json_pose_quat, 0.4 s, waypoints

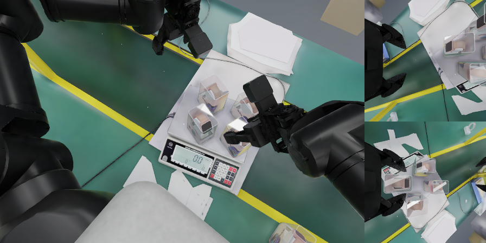R 430 114 235, 5 42 -91, 99 -11 0, 76. L 430 447 273, 1 21 -98, -99 11 1, 84. Camera 154 34 884, 22 29 -93, 80 -61 0
{"right": {"position": [0.430, 0.114, 0.235], "rotation": [0.145, -0.726, -0.653, -0.163], "gripper": 0.076}, "left": {"position": [0.430, 0.447, 0.273], "rotation": [0.076, -0.664, 0.740, 0.075], "gripper": 0.084}}

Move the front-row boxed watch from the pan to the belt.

{"right": {"position": [0.429, 0.111, 0.249], "rotation": [0.144, -0.726, -0.652, -0.163], "gripper": 0.083}, "left": {"rotation": [0.077, -0.664, 0.740, 0.074], "gripper": 0.083}}
